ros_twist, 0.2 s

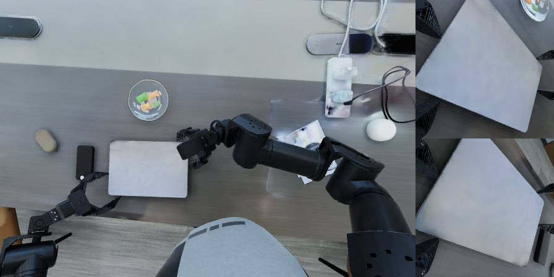R 270 67 8, -8 70 -71, 99 11 -1, 92. L 244 352 19, 9 -67 -74, -99 -13 0, 92. Camera 290 -98 787, 0 7 -100, -35 -94 -6

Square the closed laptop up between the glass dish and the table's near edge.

right_twist: {linear: {x: -0.024, y: 0.047, z: -0.005}, angular: {x: 0.04, y: 0.00, z: -0.21}}
right_gripper: {position: 0.092}
left_twist: {linear: {x: 0.031, y: 0.053, z: -0.011}, angular: {x: 0.04, y: 0.02, z: -0.19}}
left_gripper: {position: 0.092}
